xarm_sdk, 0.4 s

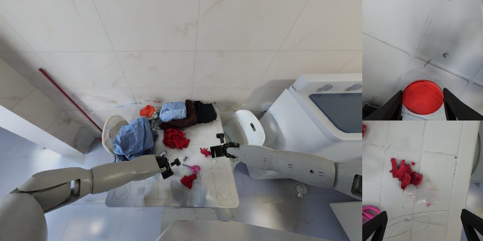R 482 -177 153, 37 6 -93, 14 -99 -1, 89. L 377 163 30, 0 -9 -100, -89 -46 4, 49. Base. Camera 161 61 930, 59 1 -81, 0 -100 -1
right.set_servo_cartesian([482.1, -177.3, 153.3, -179.6, -21.8, 8.0])
right.set_gripper_position(837)
left.set_servo_cartesian([377.3, 162.5, 30.1, 177.9, -4.5, -62.7])
left.set_gripper_position(467)
base.move(0.0, 0.0, 0.0)

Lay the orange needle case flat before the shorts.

right.set_servo_cartesian([481.8, -177.2, 153.2, -179.5, -21.8, 8.0])
right.set_gripper_position(850)
left.set_servo_cartesian([350.0, 210.3, 53.1, 179.0, -4.1, -62.8])
left.set_gripper_position(420)
base.move(-0.1, 0.3, 0.0)
